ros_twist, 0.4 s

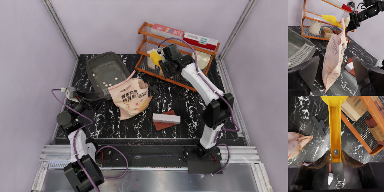R 404 -112 216, 57 17 -80, 43 -90 11, 21. L 229 246 264, 73 -66 18, -67 -63 41, 74. Camera -174 4 948, 51 2 -86, 1 -100 -2

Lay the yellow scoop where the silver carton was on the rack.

right_twist: {linear: {x: 0.072, y: -0.013, z: -0.004}, angular: {x: 0.00, y: 0.00, z: 0.01}}
right_gripper: {position: 0.000}
left_twist: {linear: {x: 0.000, y: 0.000, z: 0.000}, angular: {x: 0.00, y: 0.00, z: 0.00}}
left_gripper: {position: 0.074}
